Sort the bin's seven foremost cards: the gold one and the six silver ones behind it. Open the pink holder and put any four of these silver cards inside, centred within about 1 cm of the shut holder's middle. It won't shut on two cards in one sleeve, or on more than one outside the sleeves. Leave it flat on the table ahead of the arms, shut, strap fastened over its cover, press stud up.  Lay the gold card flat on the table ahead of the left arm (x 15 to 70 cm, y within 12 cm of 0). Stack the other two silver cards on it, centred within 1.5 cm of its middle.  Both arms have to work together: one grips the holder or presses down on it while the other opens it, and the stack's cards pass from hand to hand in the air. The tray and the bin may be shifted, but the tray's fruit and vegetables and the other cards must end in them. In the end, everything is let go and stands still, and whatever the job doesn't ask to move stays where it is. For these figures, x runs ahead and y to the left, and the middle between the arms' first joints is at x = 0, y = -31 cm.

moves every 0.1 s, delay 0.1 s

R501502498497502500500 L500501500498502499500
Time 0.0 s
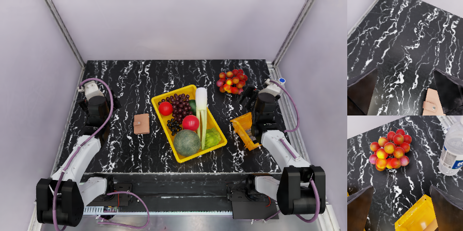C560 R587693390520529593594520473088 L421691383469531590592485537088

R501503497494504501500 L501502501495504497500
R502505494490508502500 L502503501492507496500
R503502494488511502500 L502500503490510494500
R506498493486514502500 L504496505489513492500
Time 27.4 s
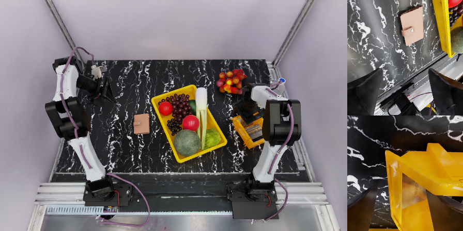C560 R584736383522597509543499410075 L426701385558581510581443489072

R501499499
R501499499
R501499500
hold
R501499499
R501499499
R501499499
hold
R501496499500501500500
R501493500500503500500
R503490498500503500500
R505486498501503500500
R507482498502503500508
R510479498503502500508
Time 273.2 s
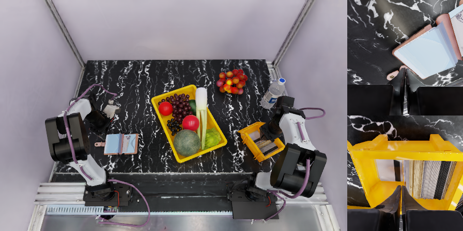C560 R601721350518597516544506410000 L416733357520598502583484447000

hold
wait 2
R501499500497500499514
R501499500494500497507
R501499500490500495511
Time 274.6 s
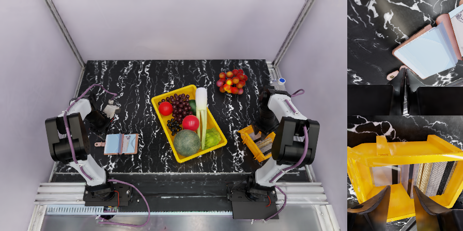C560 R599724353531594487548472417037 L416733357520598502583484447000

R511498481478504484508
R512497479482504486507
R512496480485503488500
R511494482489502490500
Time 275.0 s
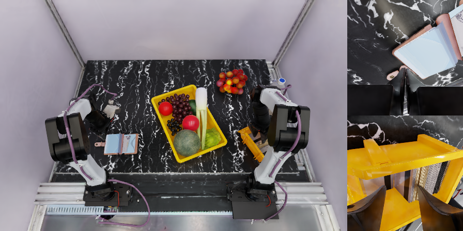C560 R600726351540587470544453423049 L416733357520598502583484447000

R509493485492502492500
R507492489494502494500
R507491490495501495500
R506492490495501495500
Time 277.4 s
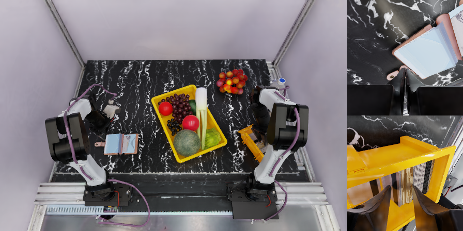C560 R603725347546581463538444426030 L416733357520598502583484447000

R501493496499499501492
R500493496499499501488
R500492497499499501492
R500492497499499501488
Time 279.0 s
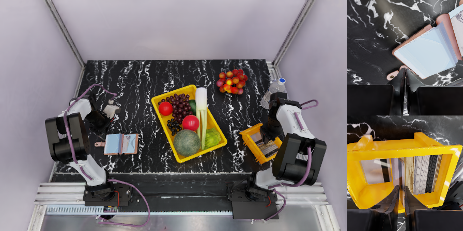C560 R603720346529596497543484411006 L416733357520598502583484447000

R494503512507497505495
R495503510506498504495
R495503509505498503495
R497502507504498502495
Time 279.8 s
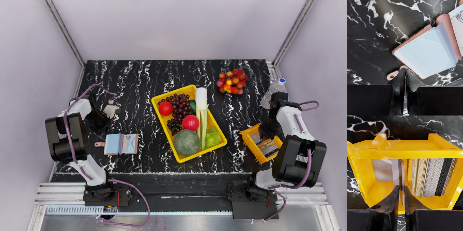C560 R601721349524597505547493412006 L416733357520598502583484447000

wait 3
R500500499496500498495
R499500500493500497495
R499500501488501494495
R499499503483502491495
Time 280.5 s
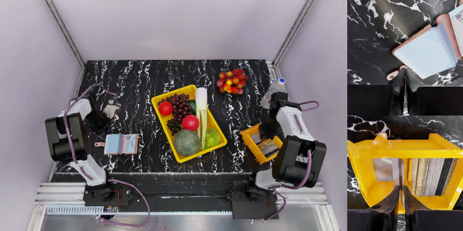C560 R601721349524597503547491412006 L416733357520598502583484447000

R500497506480503487495
R501496503477504485495
R502496499475504483495
R504497497473504483495
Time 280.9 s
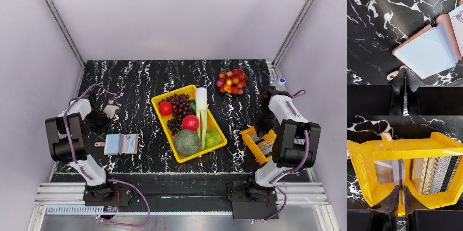C560 R599722353532594488546474415006 L416733357520598502583484447000

R504497495472503482495
R505496494472502482495
R505495493473501482495
R505496492474501483495
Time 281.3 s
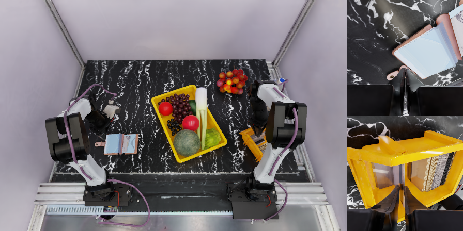C560 R598724355542585467541450424006 L416733357520598502583484447000

R505497491476501485495
R504498492479501487495
R503498494482500488495
R502499496484500489495
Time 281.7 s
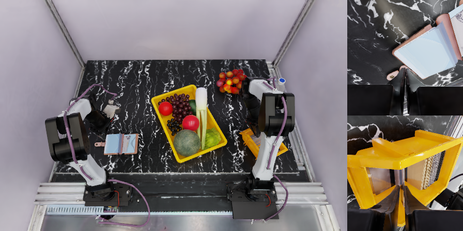C560 R598725355550572452534433434005 L416733357520598502583484447000

R502498497488499491495
R502497497492499493495
R502496497495500495495
R502495498496499495495
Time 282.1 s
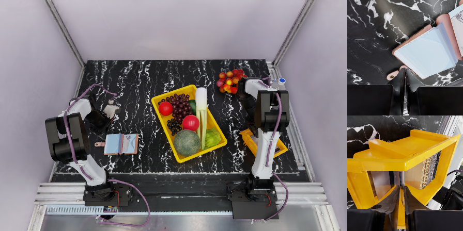C560 R598726355553566446531426440005 L416733357520598502583484447000

R502495498496499495495
R502495498496499495495
R502495498496499496495
R502496498496499497495
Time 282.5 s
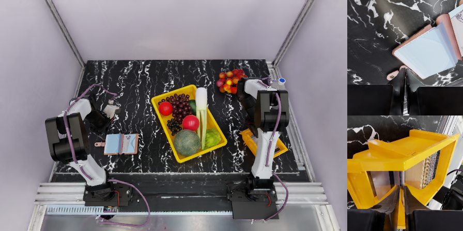C560 R598726355554564446529425441005 L416733357520598502583484447000

R502495497496499498495
R502495497497499499495
R501495496
R500496496
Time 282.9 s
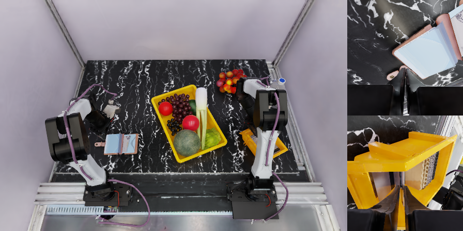C560 R599726355556563446528424441005 L416733357520598502583484447000

R500496495497500501495
R500496495497500501495
R500496495497500501495
R500496495497500501514
R500496495
R500496495497500501500
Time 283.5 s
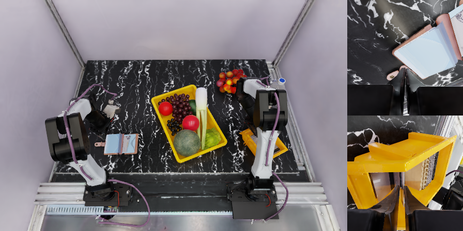C560 R599726355556563446528424441011 L416733357520598502583484447000

R500496496497500501491
R500496496497500500490
R500496495497500500493
R500496496
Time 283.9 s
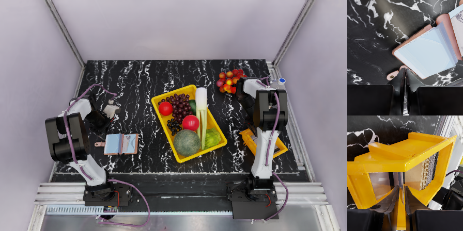C560 R599726355556563446528424441007 L416733357520598502583484447000

R500496496
R500496496
R500496496
R500496495
R500496495
R500496495
R500496496
R500496496
R500496495
R500496495
R500496496
R500496495
R500496496
R500496496
R500496496
R499496497498500501500
R499497498499500501500
R498498500501500501500
R498498501
R498498501
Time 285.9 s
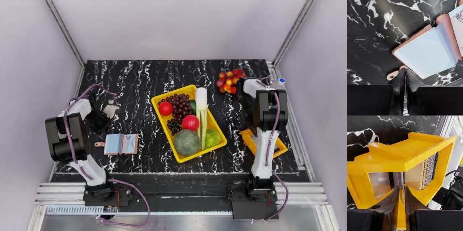C560 R599726355556563446529424441006 L416733357520598502583484447000

R498498501
R498498501
R498498501
R498498501
R498498501
R498498501
R498498501
R498499501
R498499500
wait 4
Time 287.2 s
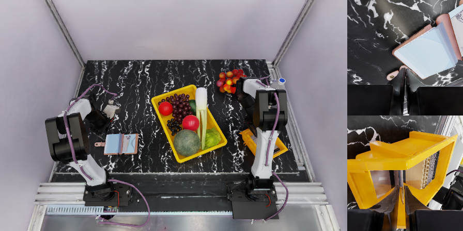C560 R598726355556563446529425441006 L416733357520598502583484447000

hold
hold
hold
hold
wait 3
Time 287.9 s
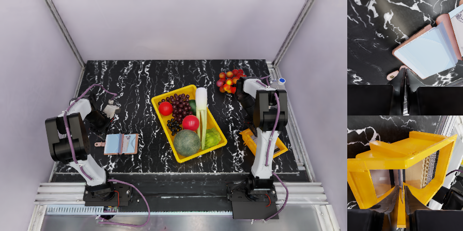C560 R598726356555564447529425440006 L416733357520598502583484447000

hold
R500502500501500501500
R499503500503500502500
R499503500505500503500
R500504501508500504500
R500507502510500505500
R500511506512501505500
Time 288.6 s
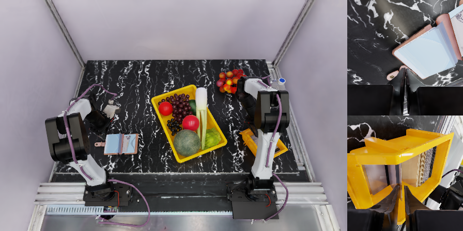C560 R598723354554565447531426440006 L416733357520598502583484447000

R500515511514501505494
R501519516516501504494
R502522519516501503500
R503524522516501503500
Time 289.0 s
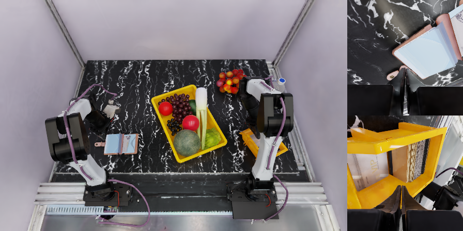C560 R597720350552568448534428440000 L416733357520598502583484447000

R503526525516501502500
R503527526516502501500
R503527526516502501500
R503527526516502500500
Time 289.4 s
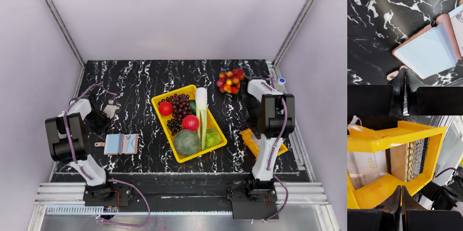C560 R597719350551569449536429440000 L416733357520598502583484447000

R503525525515502500500
R502522525515501500500
R501519524513500500500
R500517521512500500500
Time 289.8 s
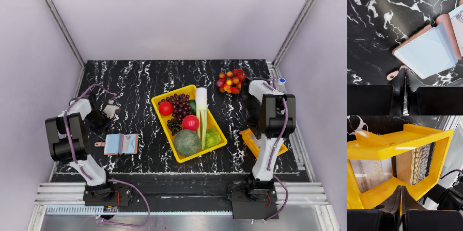C560 R597722351550571451535432436000 L416733357520598502583484447000

R500513518510500500500
R500510515508500500500
R500507511505500500500
R500504507503500500500
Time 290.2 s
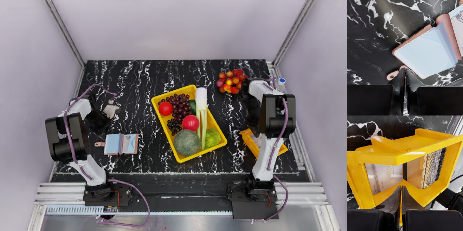C560 R597725355550575456535436431000 L416733357520598502583484447000

R500502503
hold
hold
hold
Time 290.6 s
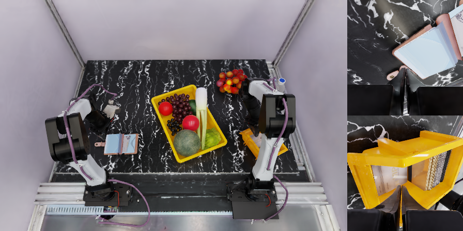C560 R597726356550576458535438429000 L416733357520598502583484447000

hold
R500500500502500501500
R501500501505500503500
R501500501510500506500
R501499502515500508500
R501497505520500510500
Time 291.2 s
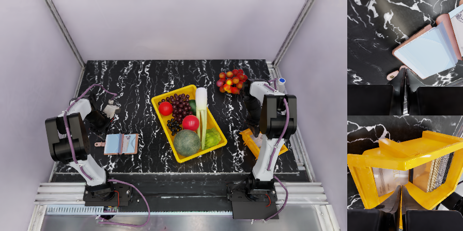C560 R598727355546580461537443427000 L416733357520598502583484447000

R500498509524499511500
R499501511525499512500
R498504513526498513500
R497505516527498513500
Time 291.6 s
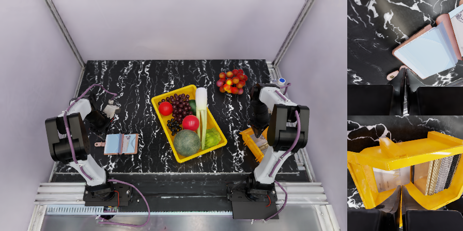C560 R598726354538589476540461417000 L416733357520598502583484447000

R496505518528498512500
R496504520529498512500
R495504522529498512500
R495503523530498512500
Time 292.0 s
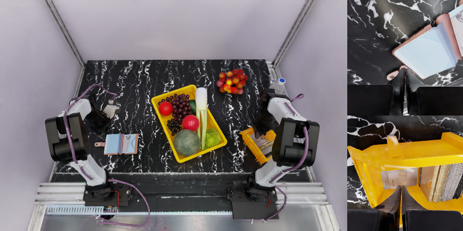C560 R598727354526596496543485411000 L416733357520598502583484447000

R495502525530497512500
R495501526527497510500
R495499528523497508500
R494497530517497504500
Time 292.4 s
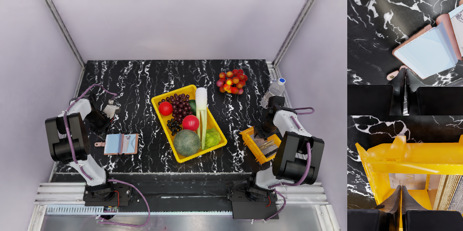C560 R597729356515597517542509410000 L416733357520598502583484447000

R493497528512497502500
R494497526509497501500
R493498525507498500500
R492498526506498500500
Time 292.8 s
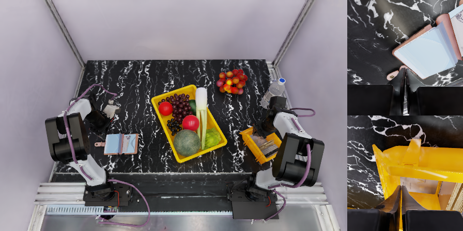C560 R596729360512596525543518411000 L416733357520598502583484447000

R492497527506499500500
R494495530507500500500
R496493532507501499500
R495493532507501499500
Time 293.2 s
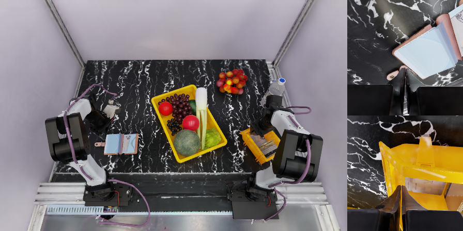C560 R593730362511596524545517412000 L416733357520598502583484447000

R495494531507501499500
R495494530506502499500
R495494531507502499500
R496493530507502499500
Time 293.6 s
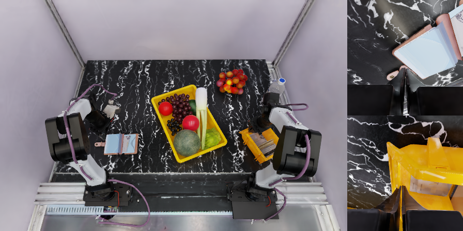C560 R592731365511597524545516412000 L416733357520598502583484447000

R497492526508502499500
R499492524508502499500
R499492523508501499500
R500493521508501499500
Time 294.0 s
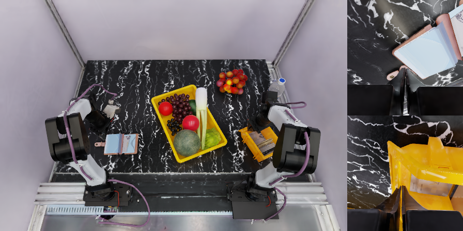C560 R591731366511597523544516412000 L416733357520598502583484447000

R501493519508501499500
R502494516508501499500
R503495513507501499500
R503495513507501499500
R503495513507501499500
R502495513507500499500
R502495513507500499500
R502495513507500499500
R502495513507500499500
